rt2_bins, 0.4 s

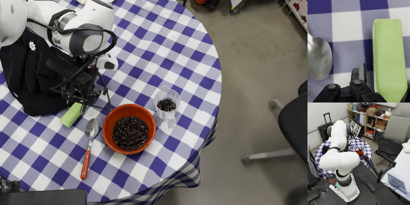R 464 -253 37, -48 37 -80, 62 79 -1, 54. Camera 81 -487 822, 44 -2 -90, -6 -100 0

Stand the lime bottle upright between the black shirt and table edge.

0 123 132 120 128 128 128 98
